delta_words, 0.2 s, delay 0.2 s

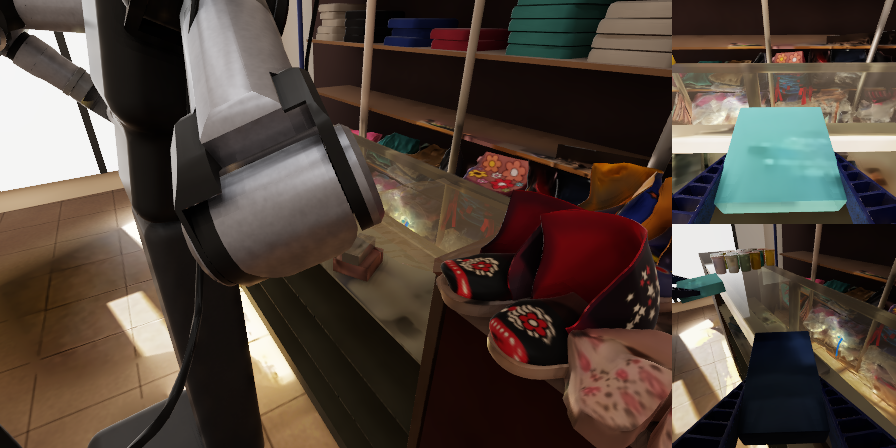R -55 268 763, -6 21 98, 100 0 6, 61. L -277 268 1031, 83 23 52, 53 0 -85, 90. Camera 553, 0 49 87, 100 0 0

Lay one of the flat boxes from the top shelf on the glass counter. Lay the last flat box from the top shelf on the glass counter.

R right 3 down 2 away 26 ccw 4 close 41 L right 19 up 1 away 9 tipleft 1 close 40
